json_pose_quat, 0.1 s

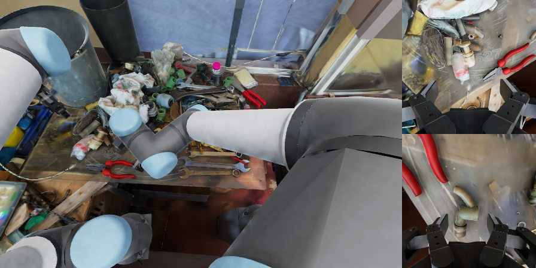R 261 165 55, 0 0 -100, 84 -54 0, 56. L 371 414 264, 0 0 -100, -66 -75 0, 85. Camera 18 1 706, 47 -5 -88, -7 -100 3
{"right": {"position": [0.261, 0.165, 0.055], "rotation": [0.001, 0.878, 0.478, 0.000], "gripper": 0.056}, "left": {"position": [0.371, 0.414, 0.264], "rotation": [0.001, -0.936, 0.351, 0.000], "gripper": 0.085}}

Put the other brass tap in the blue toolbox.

{"right": {"position": [0.261, 0.164, 0.050], "rotation": [0.000, 0.878, 0.478, 0.000]}}
